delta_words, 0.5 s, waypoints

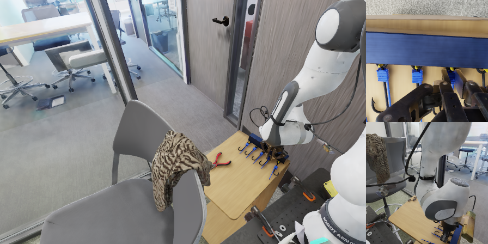R 383 803 566, -4 100 -3, 65 1 -76, 14. Camera 840, -6 67 74, 100 9 0

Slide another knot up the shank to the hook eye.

R up 5 near 1 tipaway 0 open 17
